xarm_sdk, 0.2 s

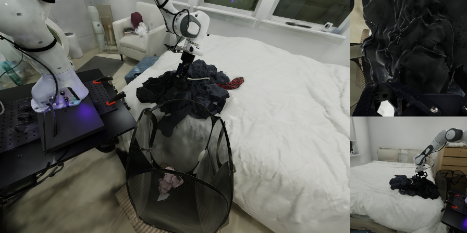R 542 -173 185, -37 -5 -93, 83 43 -35, 88. Camera 49 -698 638, 47 49 -74, 79 -61 9
arm.set_servo_cartesian([541.7, -173.4, 185.0, -159.3, -6.6, 114.9])
arm.set_gripper_position(850)

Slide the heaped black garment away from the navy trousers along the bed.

arm.set_servo_cartesian([542.9, -176.1, 176.8, -158.6, -6.0, 115.2])
arm.set_gripper_position(848)
